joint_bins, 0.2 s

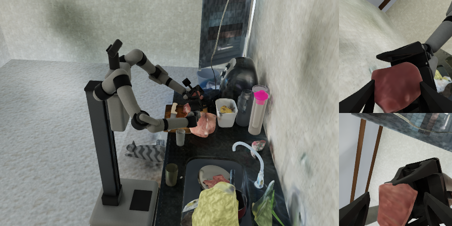R joints -41 36 -45 -84 108 46 -55, 468 38 408, -1 94 34, 30 32 -90, 68. L joints -28 38 -42 -83 38 -63 -47, 464 42 403, 8 -92 37, -74 -31 -60, 47. Camera 504 -1525 1339, -10 82 -56, 99 13 0

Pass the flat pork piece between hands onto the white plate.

128 128 128 128 129 128 128 76 128 128 128 127 128 128 129 10
